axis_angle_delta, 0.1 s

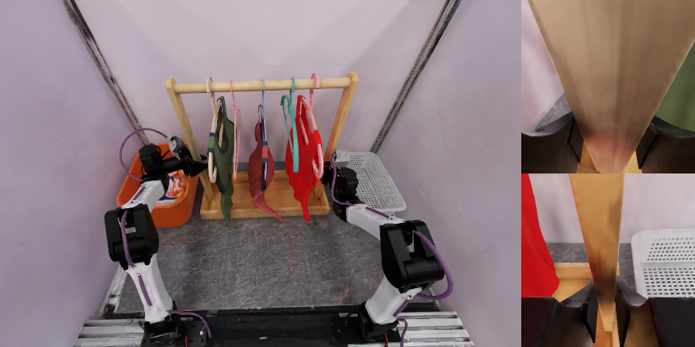R 533 -253 197, 100 2 -9, 3 -100 0, 17. L 539 242 247, 42 -91 -1, -91 -42 0, 46. Camera -64 17 848, 66 0 -75, -2 -100 -2

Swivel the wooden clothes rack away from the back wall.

right position: -0.1 -0.1 -0.3; rotation: 0.21 0.73 -0.65 0.6; gripper: 0.9
left position: 0.1 0.1 -0.1; rotation: -0.25 0.72 0.65 1.7; gripper: 4.2
